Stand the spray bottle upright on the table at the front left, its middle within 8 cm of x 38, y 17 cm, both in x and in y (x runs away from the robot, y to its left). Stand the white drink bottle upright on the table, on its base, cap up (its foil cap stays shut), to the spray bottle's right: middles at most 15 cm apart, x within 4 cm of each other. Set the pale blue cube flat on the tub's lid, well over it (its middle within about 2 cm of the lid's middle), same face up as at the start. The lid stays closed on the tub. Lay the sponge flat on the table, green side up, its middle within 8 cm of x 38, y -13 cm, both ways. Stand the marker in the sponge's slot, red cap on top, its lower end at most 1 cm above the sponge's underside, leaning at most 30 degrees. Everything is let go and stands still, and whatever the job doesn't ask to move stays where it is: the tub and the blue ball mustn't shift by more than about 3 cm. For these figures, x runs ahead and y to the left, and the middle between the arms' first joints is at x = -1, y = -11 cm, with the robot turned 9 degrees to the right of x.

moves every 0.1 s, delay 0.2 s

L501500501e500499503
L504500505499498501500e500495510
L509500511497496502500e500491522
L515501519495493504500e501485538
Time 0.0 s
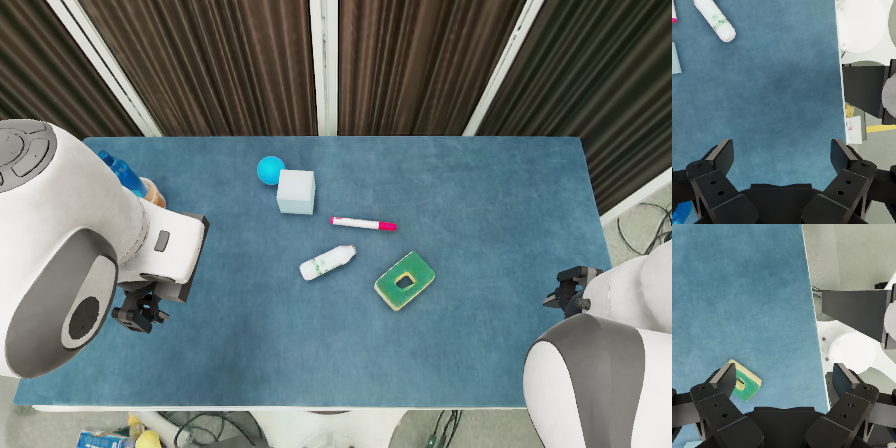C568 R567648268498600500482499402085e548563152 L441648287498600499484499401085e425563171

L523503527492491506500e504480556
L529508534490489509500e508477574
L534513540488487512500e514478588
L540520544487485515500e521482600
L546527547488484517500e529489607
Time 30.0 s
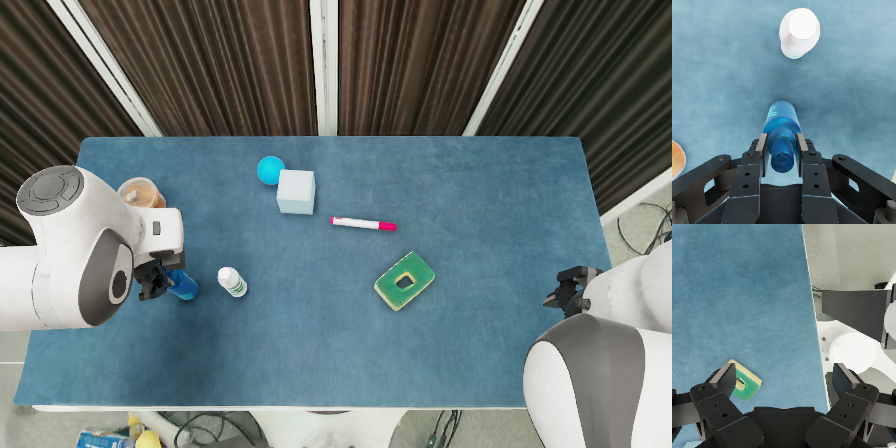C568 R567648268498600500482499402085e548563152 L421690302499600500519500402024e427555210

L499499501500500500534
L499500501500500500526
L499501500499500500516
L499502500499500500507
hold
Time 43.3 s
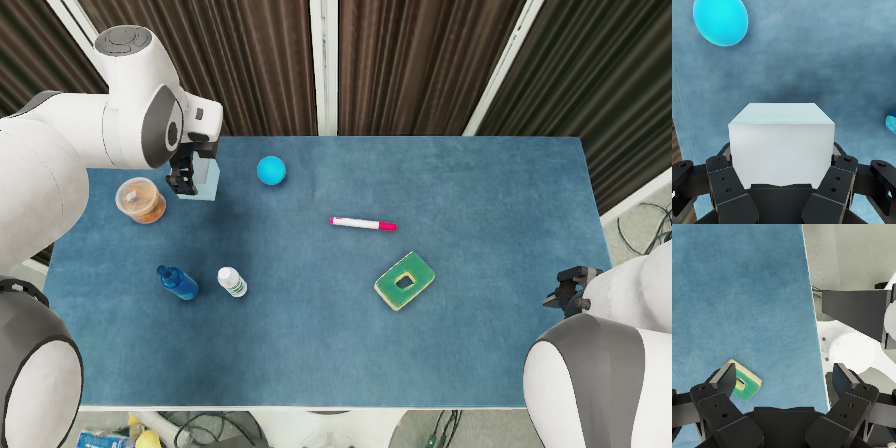C568 R567648268498600500482499402085e548563152 L427689351496600497495497400065e431568249

L467495493503502496490
L465496493503502496490
L461495494503502496490
L469496494503502496490
L467496495503502496490
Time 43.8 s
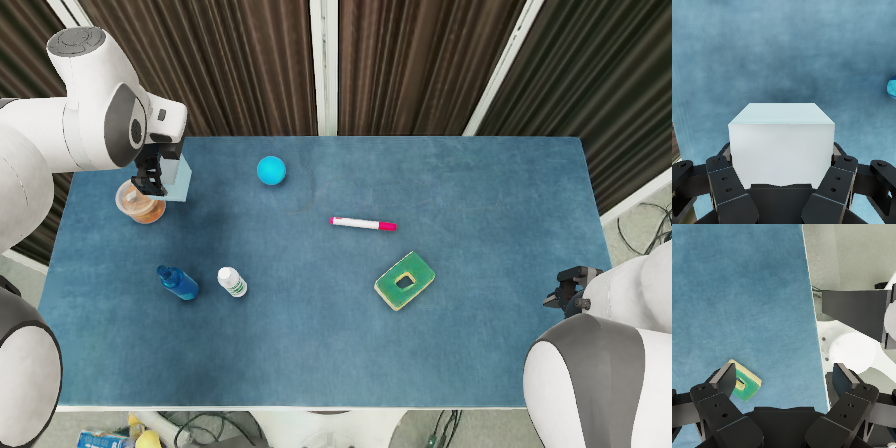C568 R567648268498600500482499402085e548563152 L412688351496600497495497400065e428568249

L467497497503502496490
L466498498503502496490
L474498500503502496490
L480505502503502497490
L486510505503502497490
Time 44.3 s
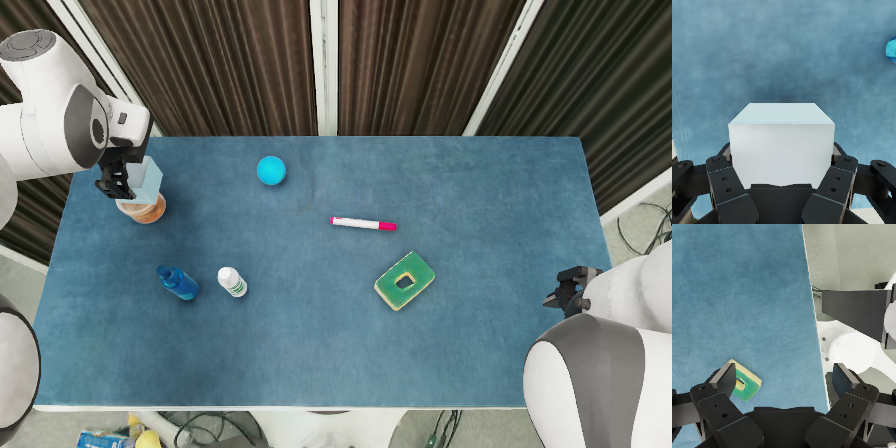C568 R567648268498600500482499402085e548563152 L398688349496600497495497400065e424568249

L489514507503502497490
L492513508503502497490
L494514508503502497490
L497514507503502497490
L498513507503502497490
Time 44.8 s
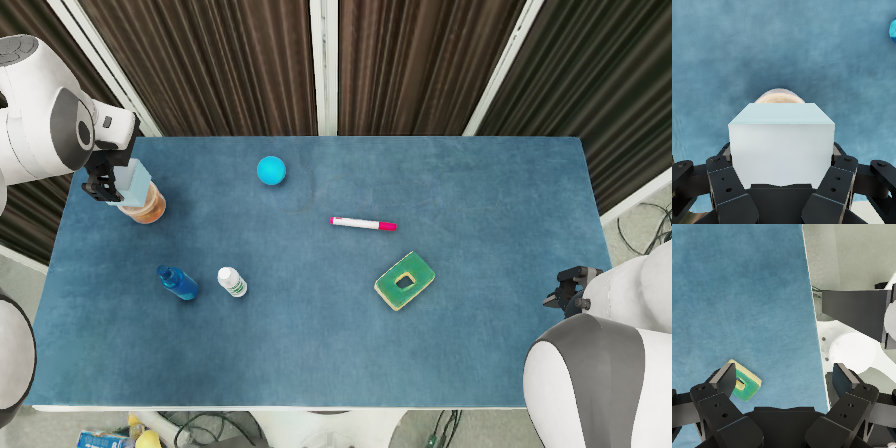C568 R567648268498600500482499402085e548563152 L393690349496600497495497400065e423569250

L499513507503502497490
L499510506504502497490
L500508503504502497490
L501507500504502497490
L501506498503502496490
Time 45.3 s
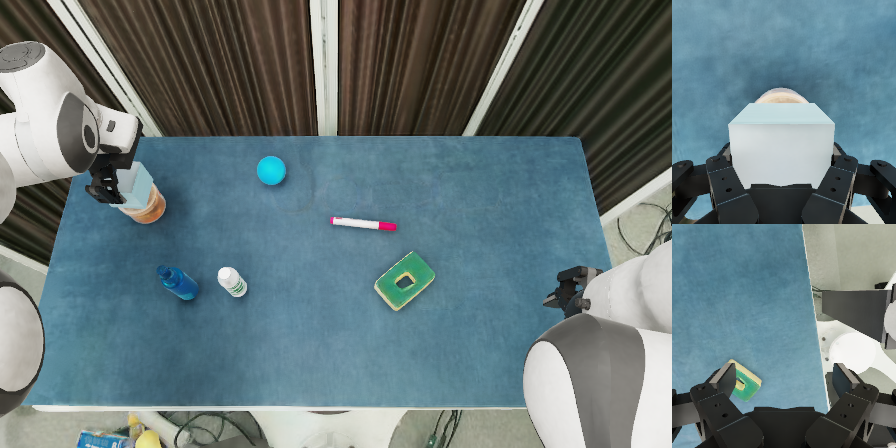C568 R567648268498600500482499402085e548563152 L392694349496600497494496400065e422571253

L501505498503501496490
L501504498503501497490
L501504499504501497490
L501503499504502497490
L501503499504502497490
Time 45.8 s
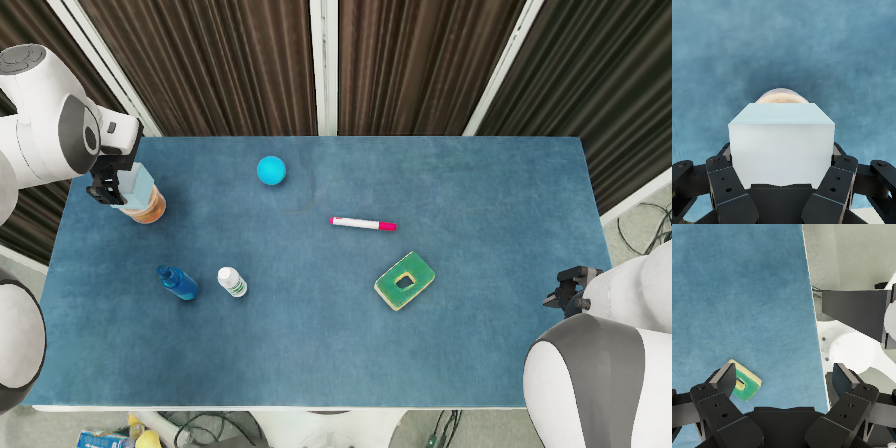C568 R567648268498600500482499402085e548563152 L392695349497600497494496400065e422571253

L501503498503501497490
L501501498
L502499498
L502498498
L502498498
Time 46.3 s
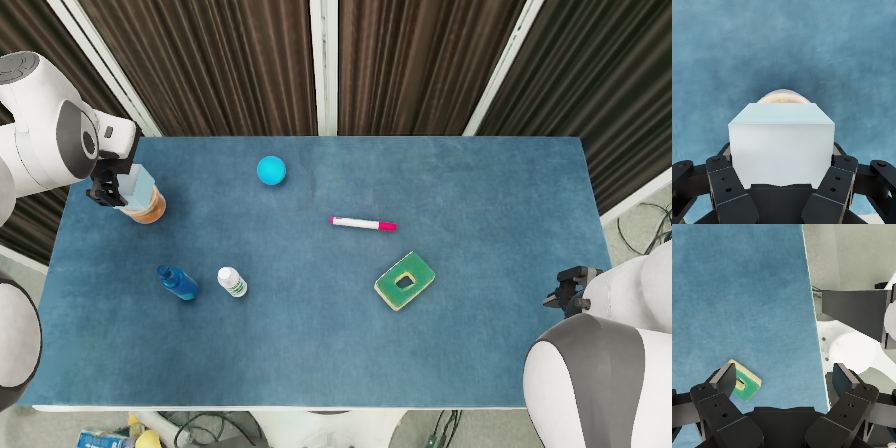C568 R567648268498600500482499402085e548563152 L392696349499600500493500400065e421571253

L502498499
L502498499
hold
hold
hold
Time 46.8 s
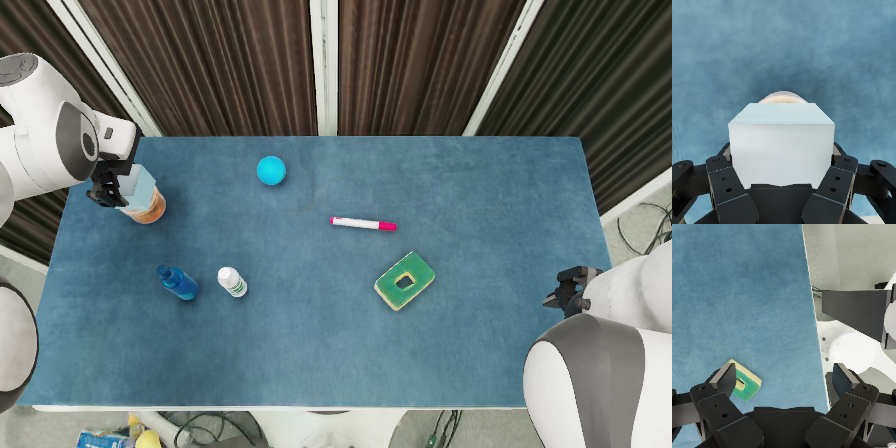C568 R567648268498600500482499402085e548563152 L392696349500600500493500400065e421571252

hold
L499499500499500500520
L499500500499500500520
L499500500499500500520
L499500500499500500513
hold
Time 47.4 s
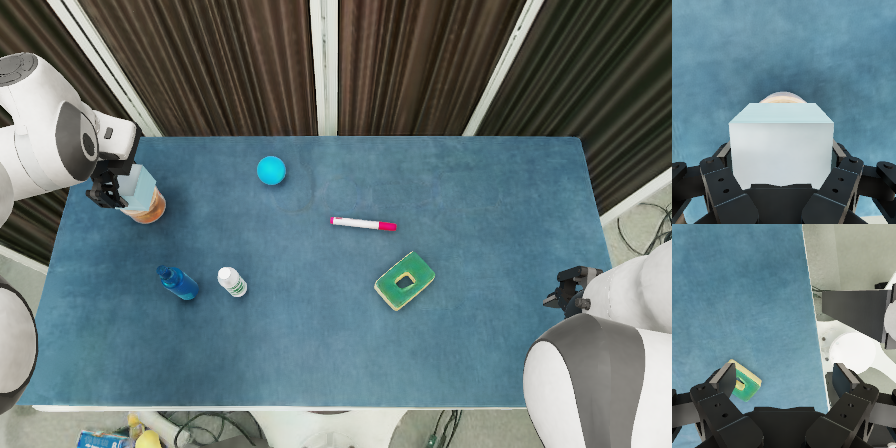C568 R567648268498600500482499402085e548563152 L392696349500600500493500400077e421571252

hold
hold
hold
hold
hold
hold
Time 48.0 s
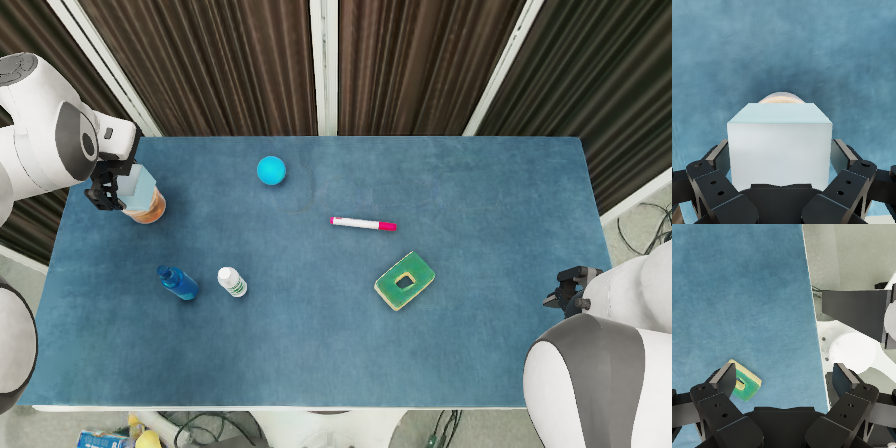C568 R567648268498600500482499402085e548563152 L392696349500600500493500400085e421571252

hold
L500494498
L500487496
L501474496
L501461496
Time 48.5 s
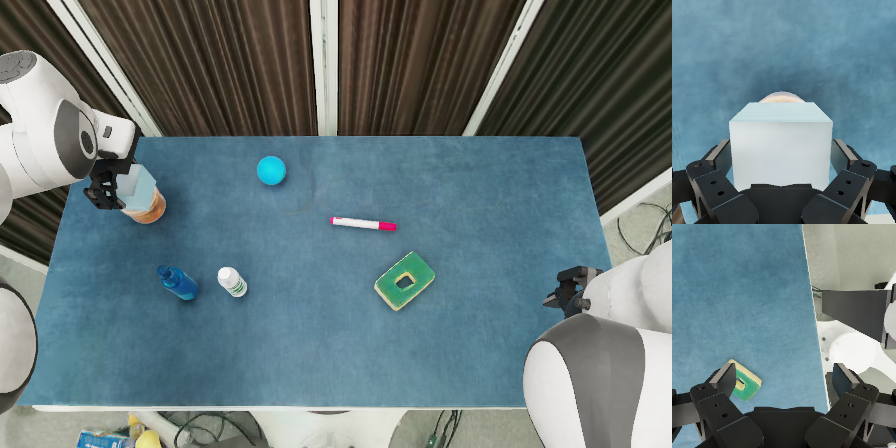C568 R567648268498600500482499402085e548563152 L392695349500600500493500400085e421570252

L500453499
L499449501
L499464501
L499480500
L499495498
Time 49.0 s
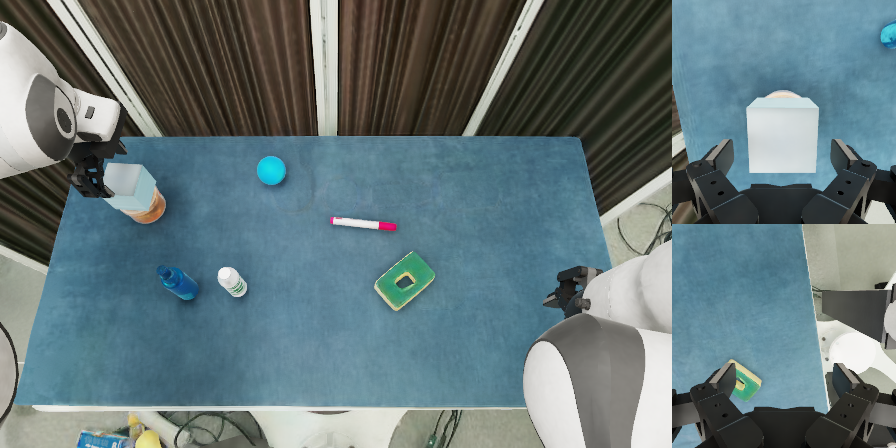C568 R567648268498600500482499402085e548563152 L393681349502600500493500400085e422567247

L499502497
L499504497
L499503498
L500503499
L501502500
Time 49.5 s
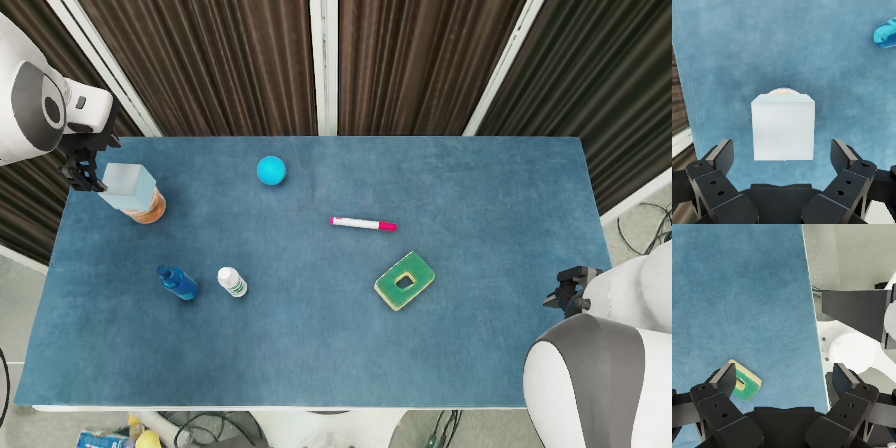C568 R567648268498600500482499402085e548563152 L392677349501600500492500400085e422566244

L501502501
hold
hold
hold
hold
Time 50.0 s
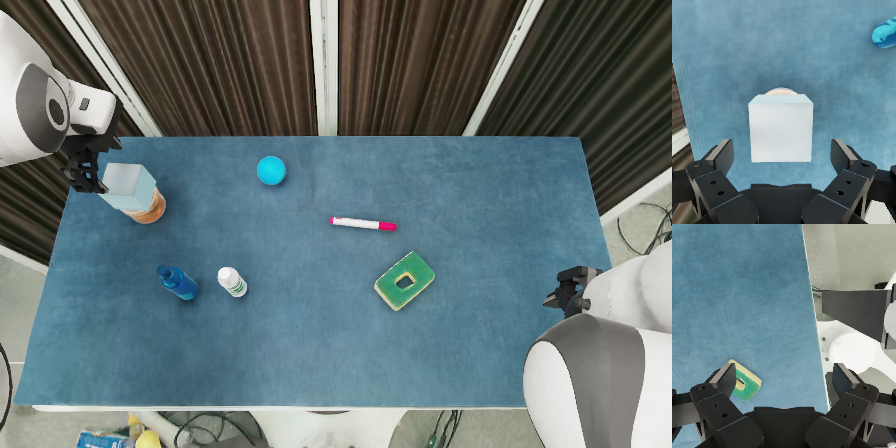C568 R567648268498600500482499402085e548563152 L393678349500600499493499400085e422566245

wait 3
R499502504500498500500e501498504
R496508514500494499500e504493515
R490517529500487499500e509486533
R482530547500479498500e513479556
R473544562499471498500e516475579
R464557572498466498500e515476600
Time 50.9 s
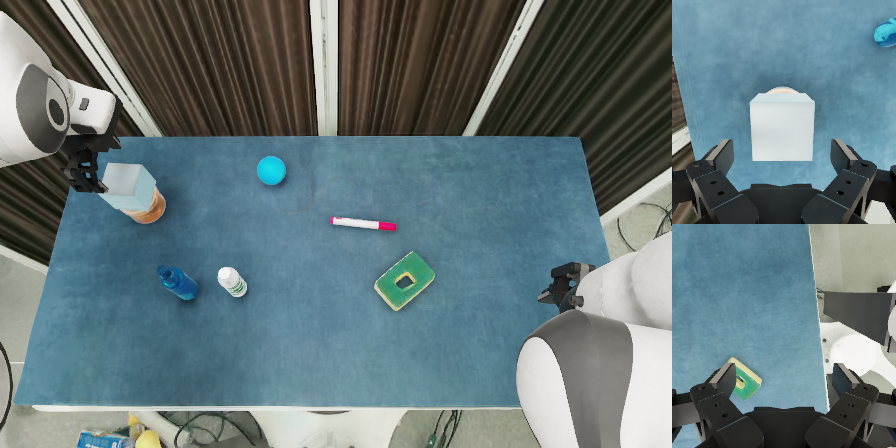C568 R566650271499600500488500401085e549562156 L392678349500600500493500400085e422566245

R455568577498462498500e511481615
R448578575498461498500e505491623
R444584568498461499500e498502623
R444585558498462499500e492512616
R448580548498466500500e489519603
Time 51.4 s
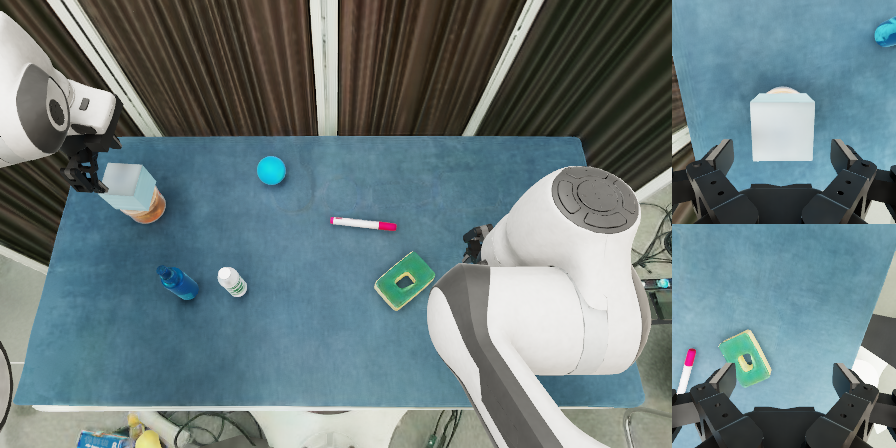C568 R550671292500600501529501404085e552556183 L392678349500600500493500400085e422566245

R457567538499472500500e488521584
R470548529499480500500e490519560
R484527522500487500500e494513537
R495512517501493499500
R501502514502496499500
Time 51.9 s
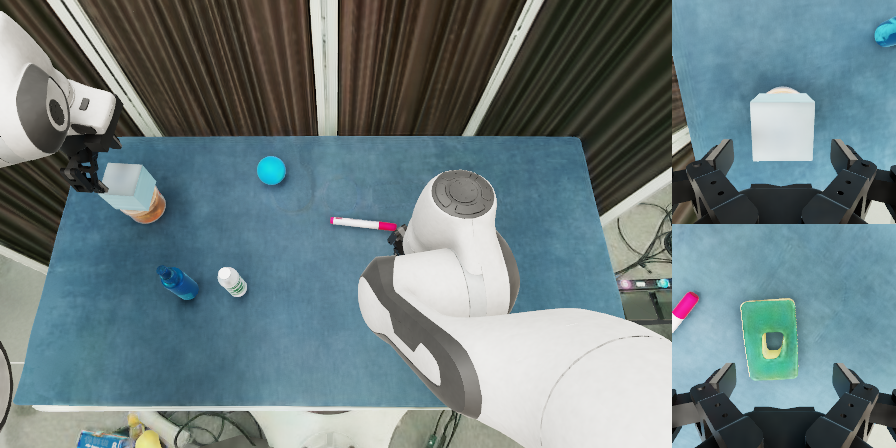C568 R532696302499600498560499420085e549560213 L392678349500600500493500400085e422566245

R502499512502497499500
R502500510502497499500
R502501509502497499500
R501501507
R500502505
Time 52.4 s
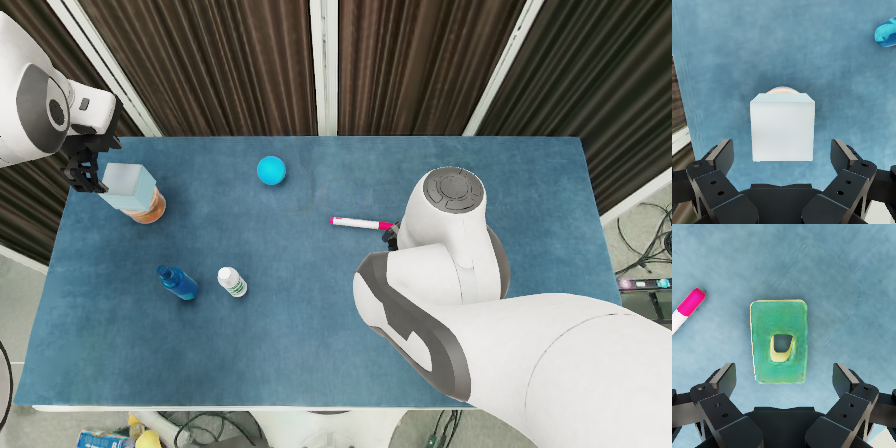C568 R531698305500600499563499422085e549561217 L392678349500600500493500400085e422566245

R499503503
R499502502
hold
hold
hold
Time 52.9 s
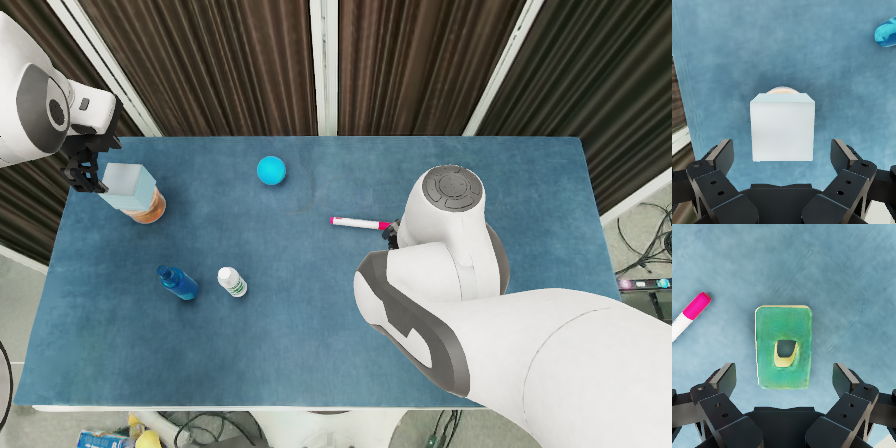C568 R531698306500600500564500423085e548561218 L392678349500600500493500400085e422566245

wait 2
R499505502
R498512505
R498524505
R499534504
R499541502
R499544502
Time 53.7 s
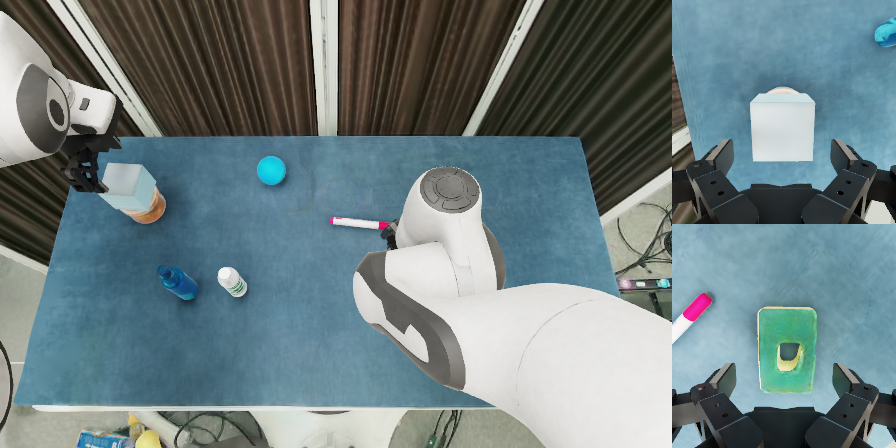C568 R531701307500600500565500424085e548563221 L392678349500600500493500400085e422566245

R499540502
R499535503
R499524503
R499516503
R499507500
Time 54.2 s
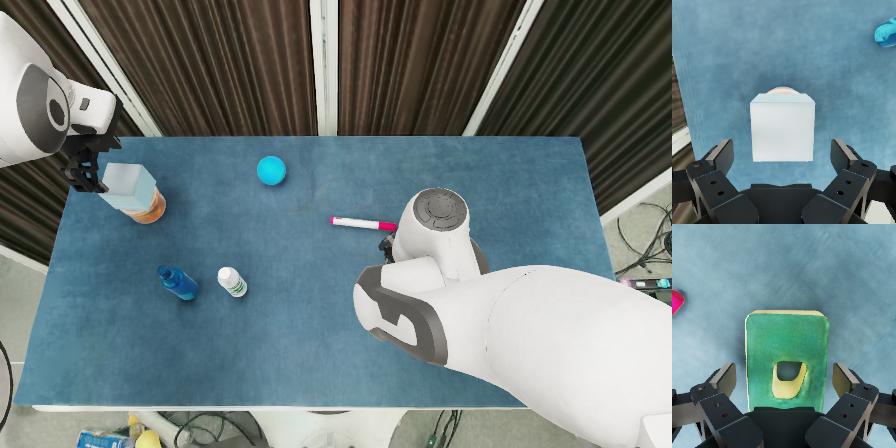C568 R531716307500600500565500424085e547568230 L392678349500600500493500400085e422566245

R499501496
R499498496
R499498496
R500498496
R500498496
R500498496500502500460
R500498496500502500460
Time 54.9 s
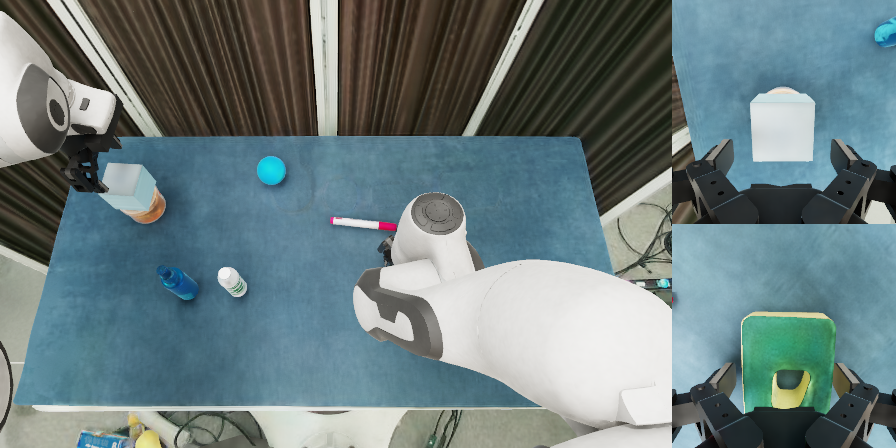C568 R531719307500600500566499425085e546570233 L392678349500600500493500400085e422566245

R500498496500502500460
R500498496500502500460
R500498496500501500460
R500498496500501500460
R500498497500500500460
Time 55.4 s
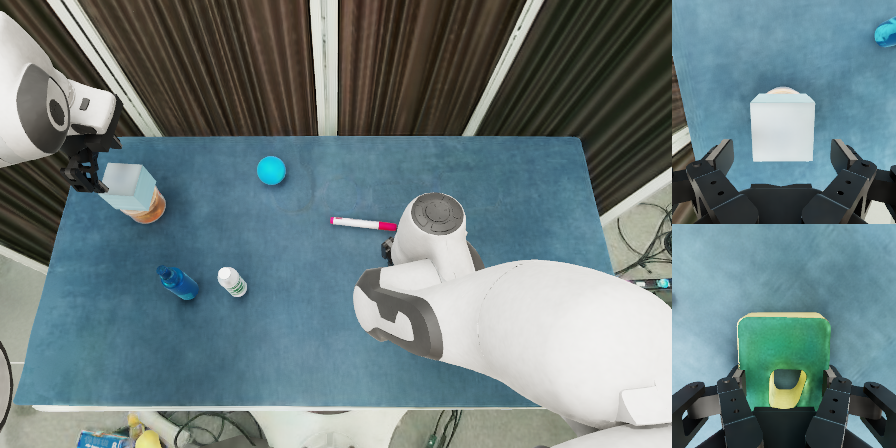C568 R531719307500600500565499424057e546570233 L392678349500600500493500400085e422566245

R499498498500500500460
hold
hold
hold
hold
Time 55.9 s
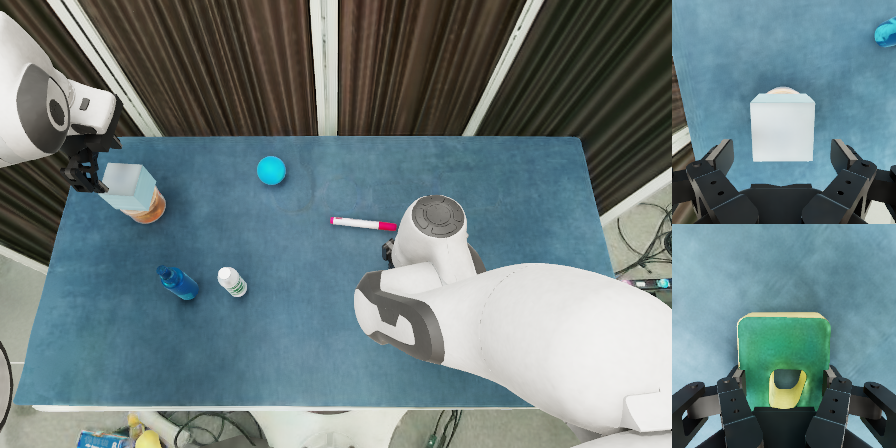C568 R531718306500600500564499423057e547569232 L392678349500600500493500400085e422566245

R500493499
R500486496
R500469498
R500453500
R501459500
R501471499
R501487497
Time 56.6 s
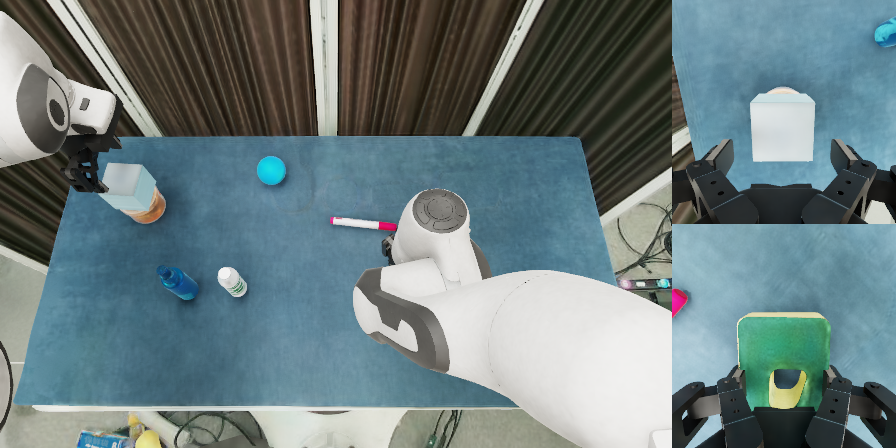C568 R531711307501600501565500424057e547567228 L392678349500600500493500400085e422566245

R501498495
R501503495497501501490
R501503497
hold
hold
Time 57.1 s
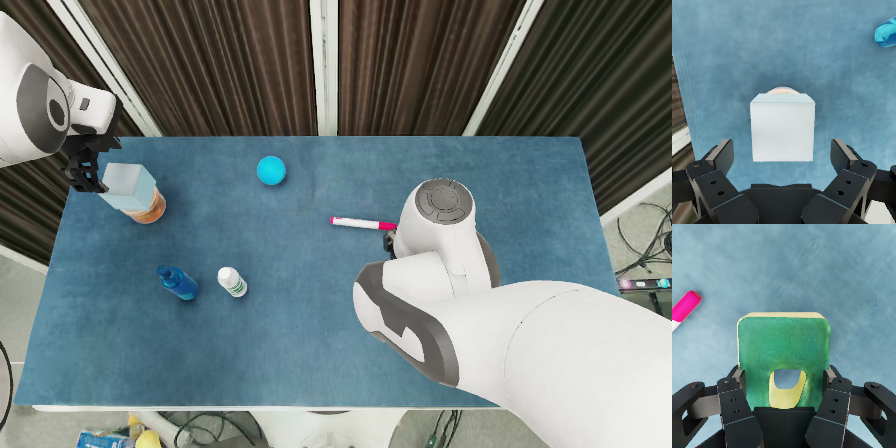C568 R531705306501600500565500424057e548564223 L392678349500600500493500400085e422566245

R499500502
R499500502
R499500503
R500500503
R500500503
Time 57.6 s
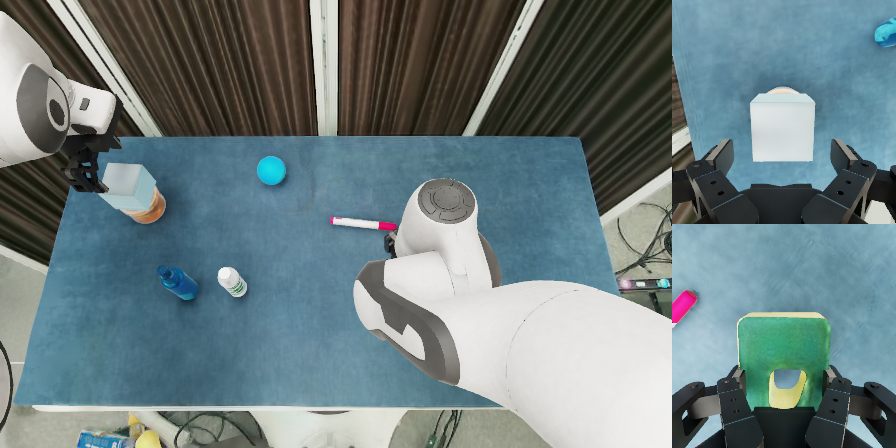C568 R531705306500600500563499423057e548564223 L392678349500600500493500400085e422566245

R500500503
R500500502
hold
hold
hold
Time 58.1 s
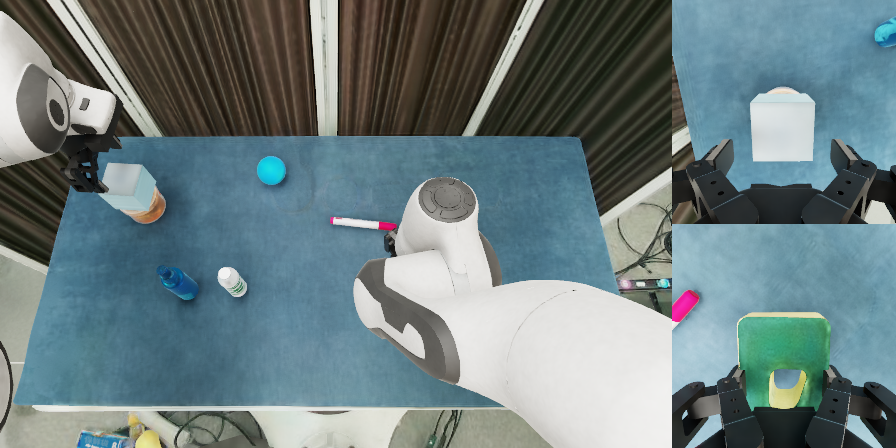C568 R531705306500600500564500423057e548564223 L392678349500600500493500400085e422566245

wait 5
R492501500
R485501500
R470503499
R459504498
R455504498
R451505498
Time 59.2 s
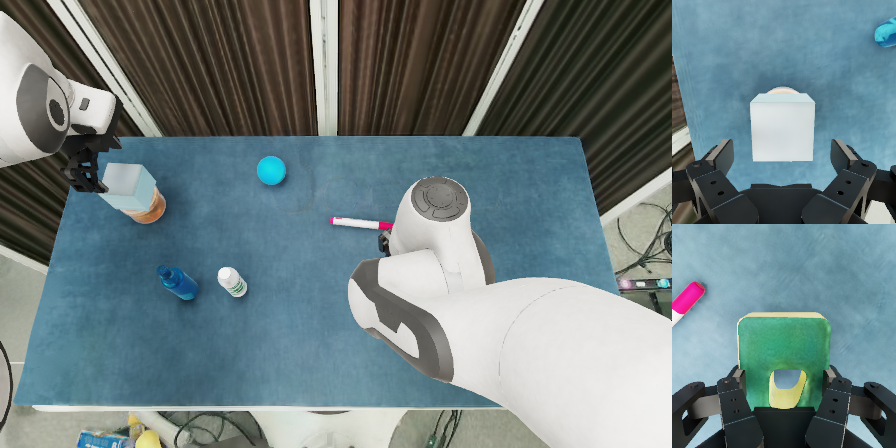C568 R527706306500600499565500424057e547564224 L392678349500600500493500400085e422566245

R451505498
R451505498
R464504499
R465507500
R467509501501502498490
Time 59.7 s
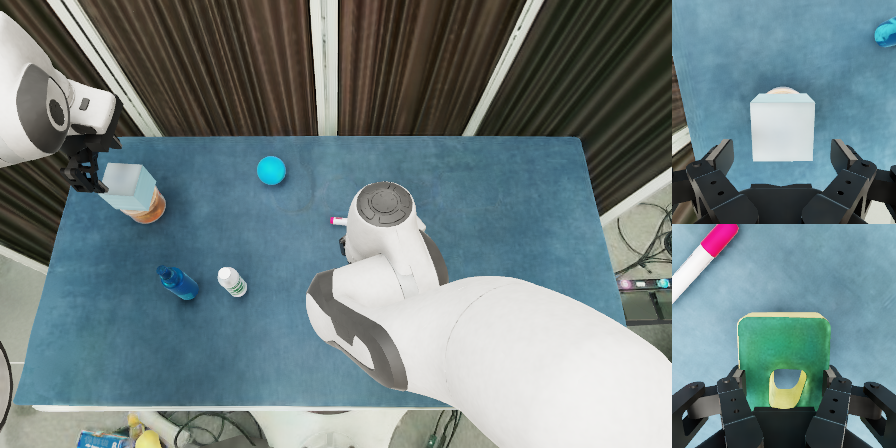C568 R509707305498600499566500424057e542566226 L392678349500600500493500400085e422566245

R469510501501502498490
R475515503501501497490
R482518505501501497490
R488519506501502497490
R493515506502502498490
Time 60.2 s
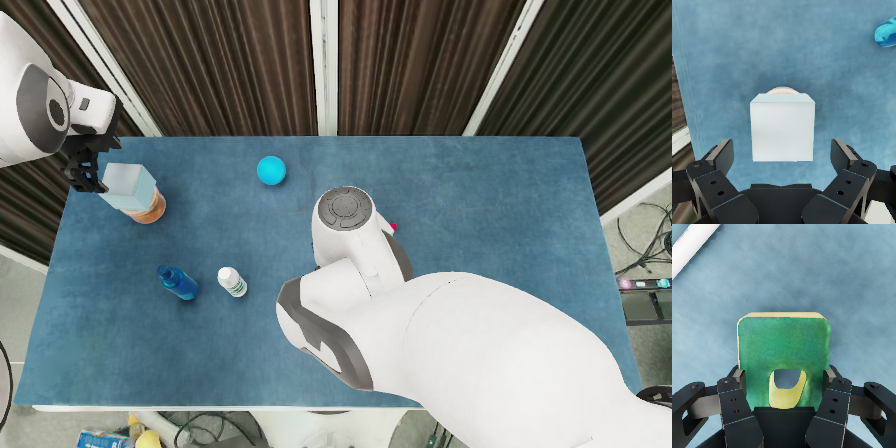C568 R498710304498600498565500424057e538569229 L392678349500600500493500400085e422566245

R496514506503502498490
R498512506503501498490
R499511505503501498490
R499511505504501498490
R500509503504501498490
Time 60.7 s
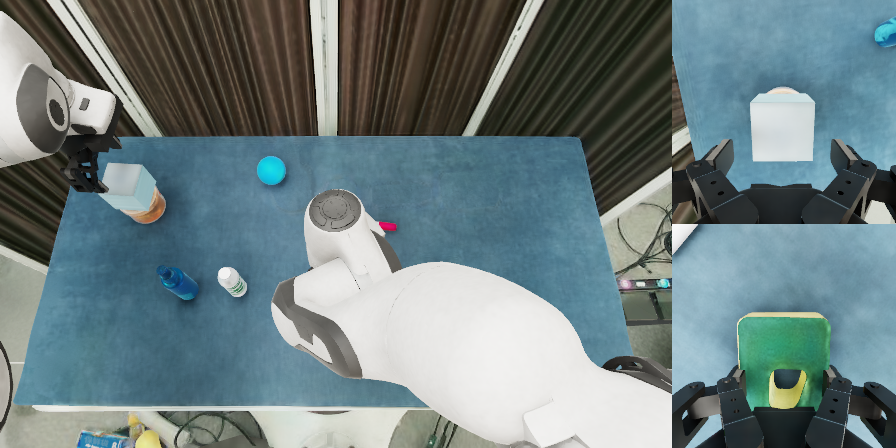C568 R496715304498600496565498424057e536572233 L392678349500600500493500400085e422566245

R502508500504501498490
R502506499504501498490
R502504499504501498490
R502502499504501498490
R502501499503501498490
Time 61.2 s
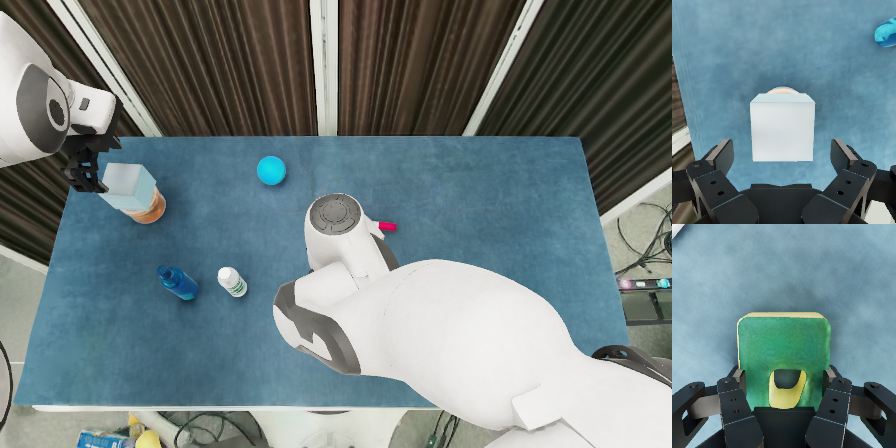C568 R496718304498600497565499424057e535573235 L392678349500600500493500400085e422566245

R502501499503501498490
R502501499503501498490
R501500498
R501500498
R501499498
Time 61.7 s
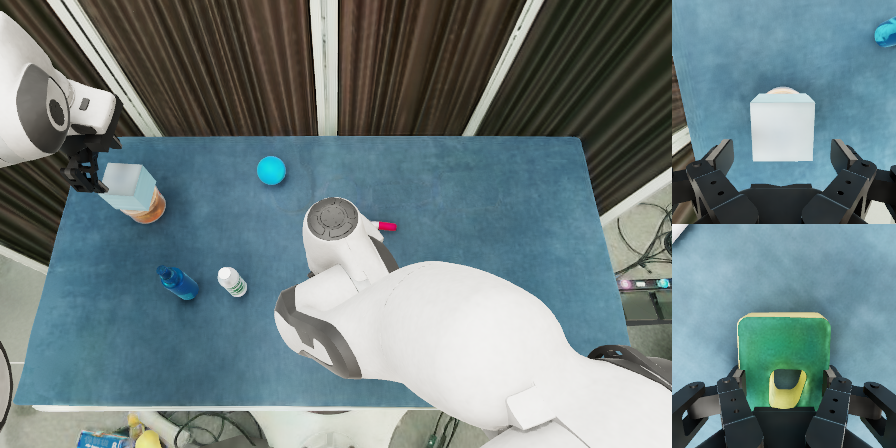C568 R496719305500600499565500424057e535573235 L392678349500600500493500400085e422566245

R501498498
R501498498
R501498498
R501498499
R501499499
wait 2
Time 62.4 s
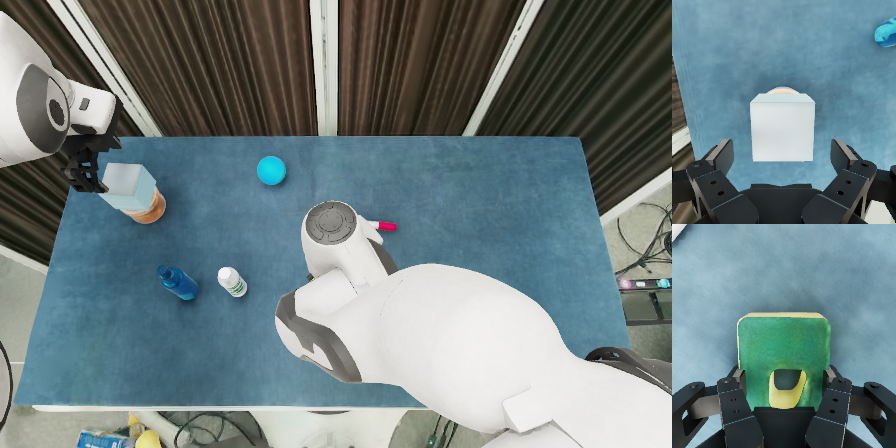C568 R496719304500600500564500423057e534573234 L392678349500600500493500400085e422566245

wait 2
R501499500500500500528
R500499500500500500528
R500499500500500500528
R500499501500500500521
R500499501500500500512
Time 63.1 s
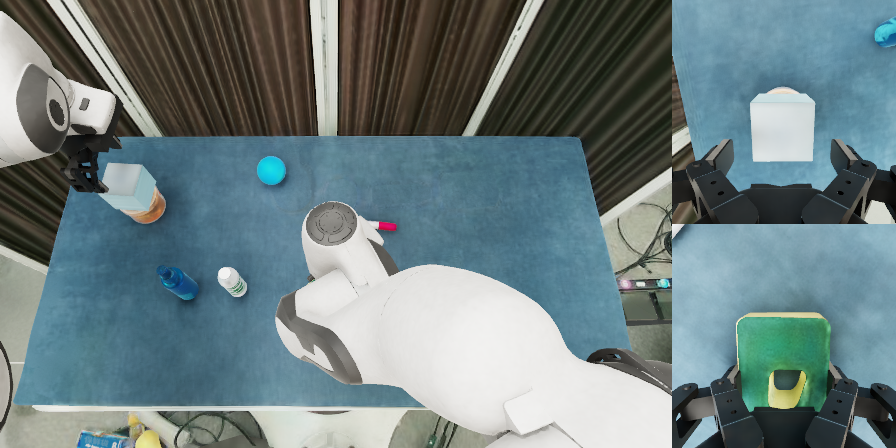C568 R496719304500600500564500423068e534573234 L392678349500600500493500400085e422566245

hold
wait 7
R501493498
R502486496
R502474496
R502464496
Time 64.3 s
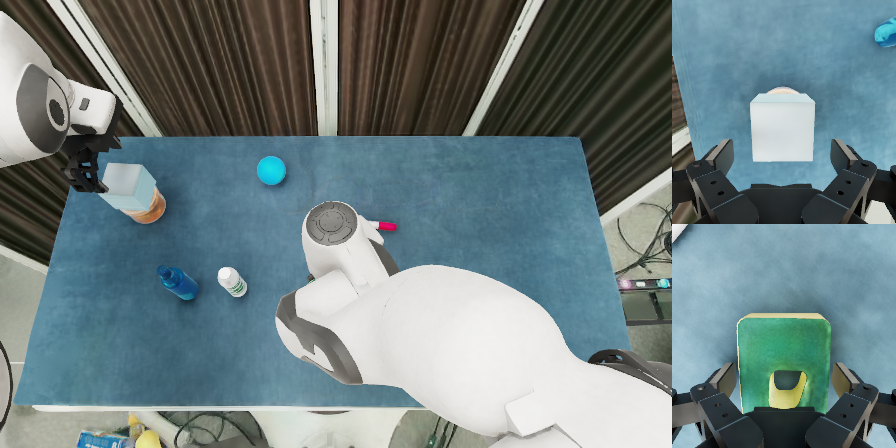C568 R496718304500600500564500423085e535572233 L392678349500600500493500400085e422566245

R500457497
R498454499
R497467497
R497481496
R498494495498500502500
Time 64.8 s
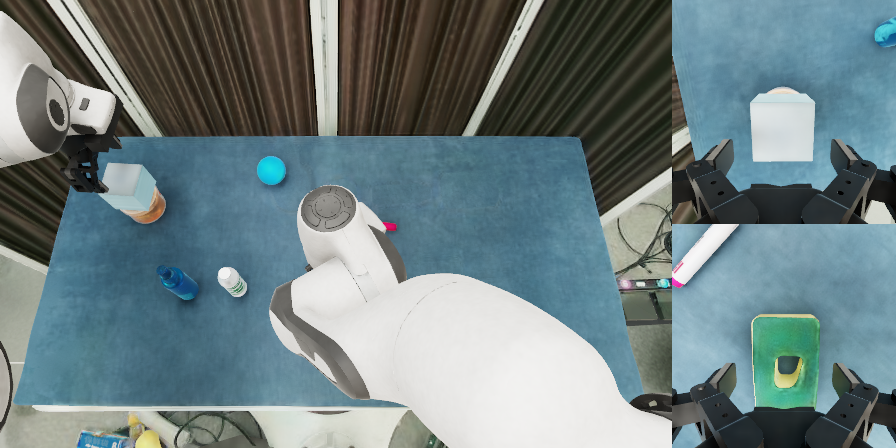C568 R497706305502600501564500424085e537568227 L392678349500600500493500400085e422566245

R498501494497500502500
R499503495498500502500
R499502498
hold
R499500502
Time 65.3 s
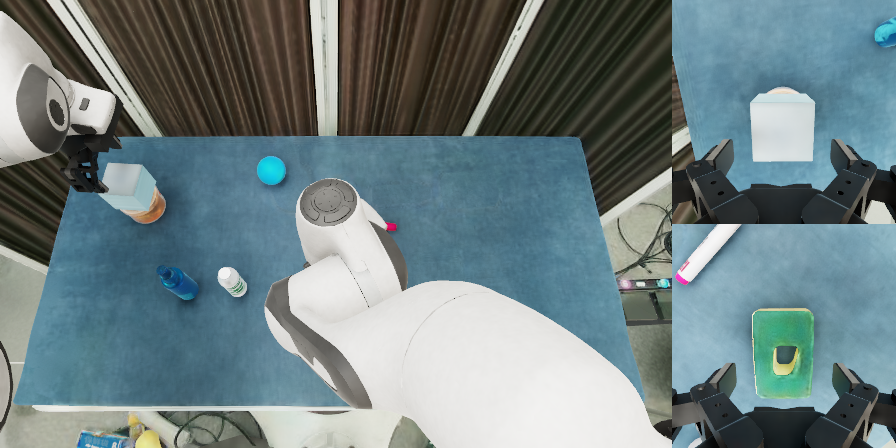C568 R496702304501600500564499423085e538566224 L392678349500600500493500400085e422566245

R499500502
R499500502
R499500502
R499500502
R499500502
R499500502
R499500502
R499500502 L483492489500496500500e496495490
R499500502 L449476464500488499500e488487471
L419462437501481498500e484480451
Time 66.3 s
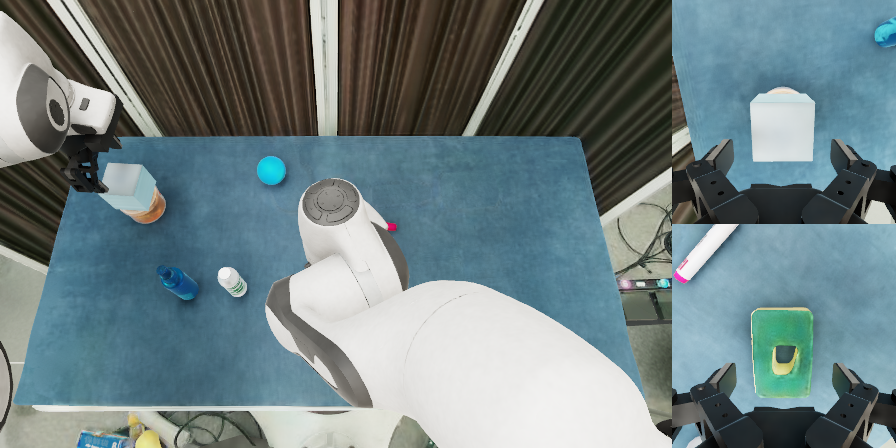C568 R496702304500600500564499423085e538566224 L392678349500600500493500400085e422565244

L418459429500480498500e486479446
L445468444500486499500e494483457
L480481467499494499500
L505494488
L513502499
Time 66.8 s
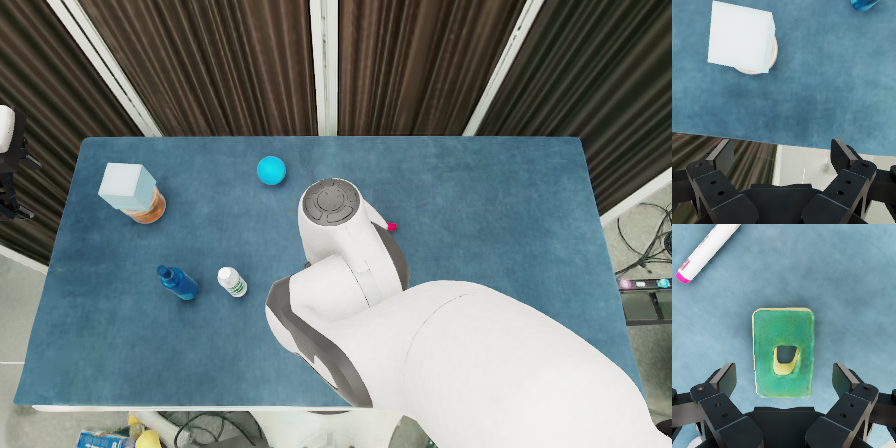C568 R496702304500600500564500423085e538566224 L366667331502600502512502401085e417561232

L510504501
L505503500
hold
hold
L498501501
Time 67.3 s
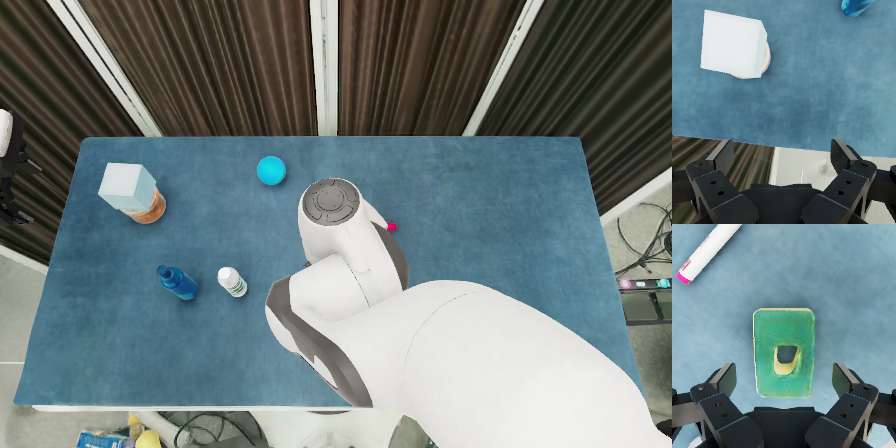C568 R496702304500600500564500423085e538566224 L369667329503600501511501401085e418560229

L497500501
L497500501
L497500502
L497500502
L497500502
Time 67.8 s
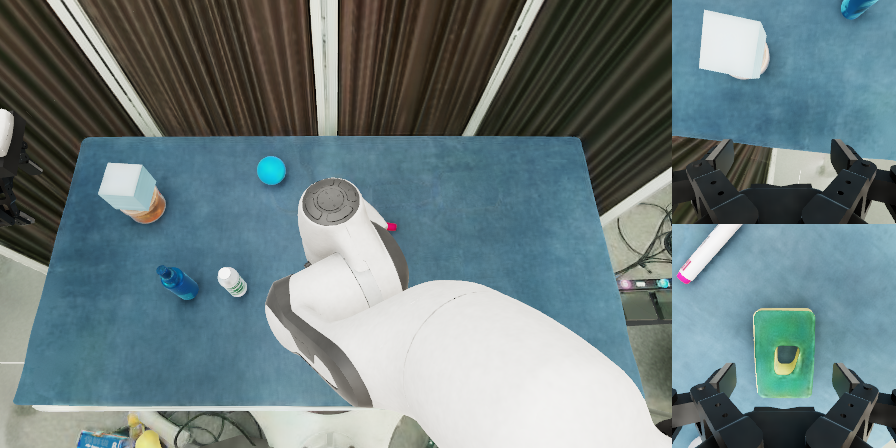C568 R496702304500600500564500423085e538566224 L369667329503600501513500401085e418560230

L498500502
hold
hold
hold
R501500501499501500500e500500501
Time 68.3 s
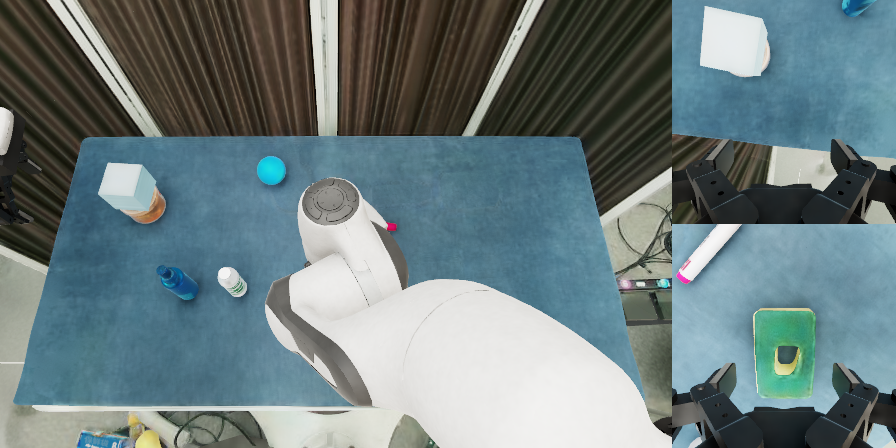C568 R496702304500600500564500423085e538566224 L369667330502600500513500401085e418560230

R505501504498504502500e502501503
R511501509496509505500e504503507
R518502514493514508500e507505511
R524503520491519511500e511507516
R528502525490522514500e514509519
R528502529489524517500e516511522
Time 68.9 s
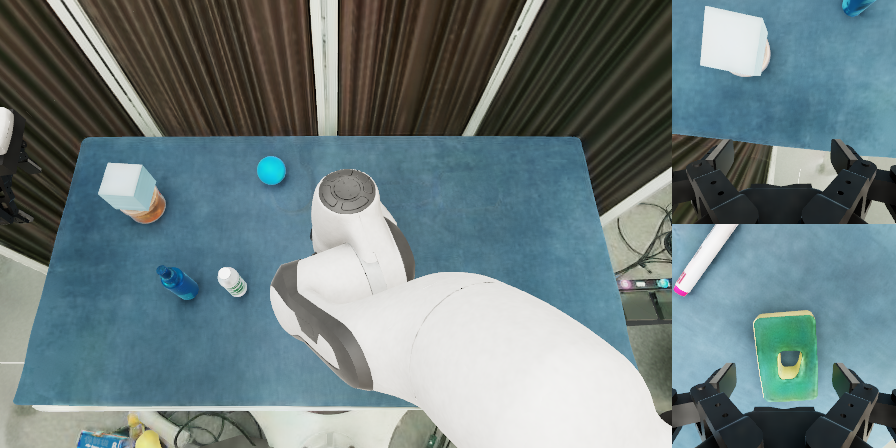C568 R498703307494600497556500417085e540567226 L369667330502600500512500401085e418560230

R527500533490526520500e518512523
R525498536491526522500e520513524
R523495539493526524500e521514523
R522492541495525525500e522514522
R521490542497523525500e521514520
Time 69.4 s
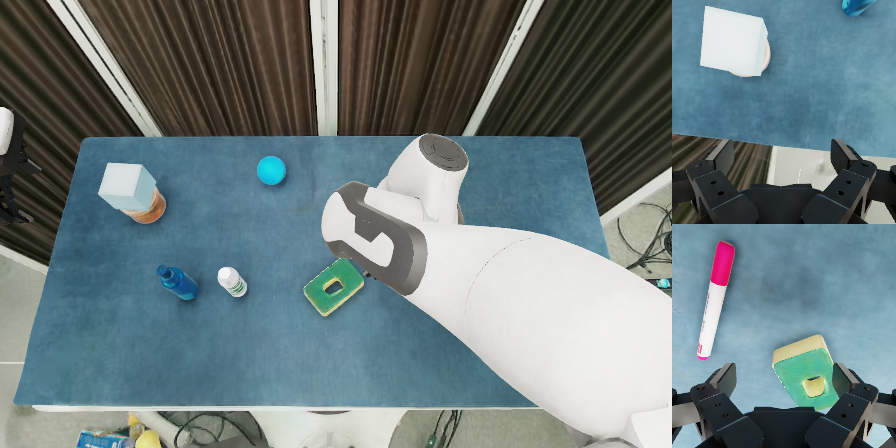C568 R509703318469595492524500403085e546570233 L369667330502600500512500401085e418560230

R520488541499521523500e520513518
R518488538500517520500e518512515
R513489531501513516500e515510512
R508491522501508512500e510507508
R502494512500504507500e505504505
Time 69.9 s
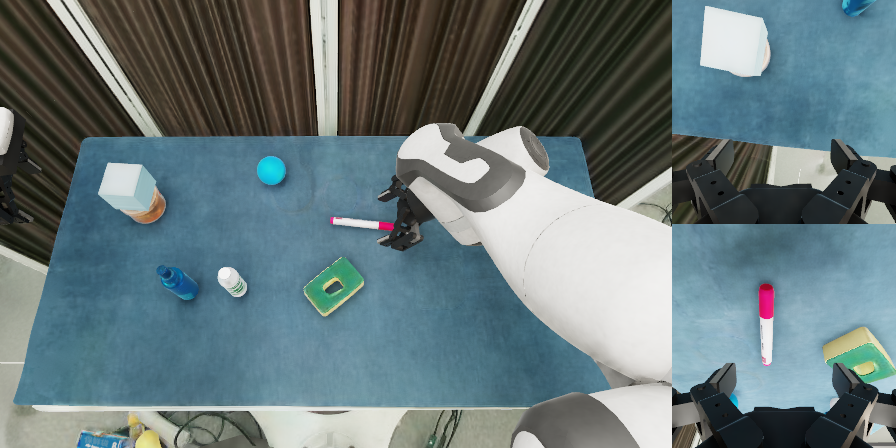C568 R518699333442582504494500400085e553574239 L369667330502600500512500401085e418560230

R498496505500501504500
R496497501
R496497500
R496497499
R496497499
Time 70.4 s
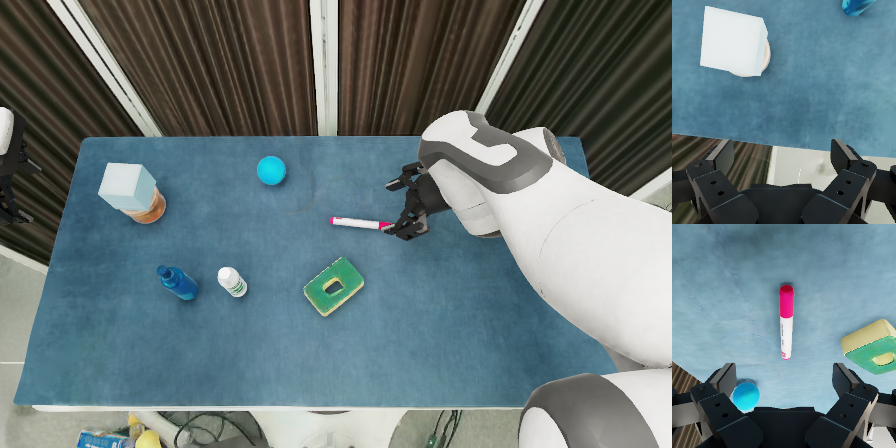C568 R520698338437578508488500401085e555575241 L369667330502600500512500401085e418560230

R497498499
R498499499
hold
hold
hold
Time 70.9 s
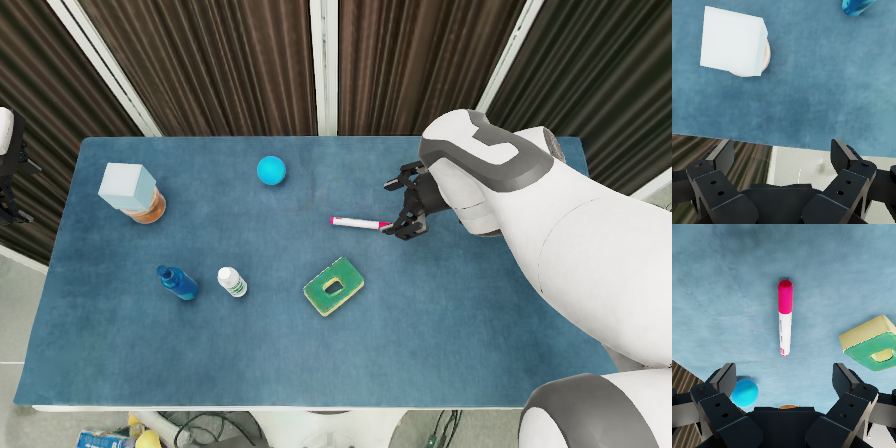C568 R520697337436577507488500401085e555576241 L369667330502600500512500401085e418560230

hold
R498505503
R496511506
R492522507
R489532506
R488539506
R488543506
R490539507
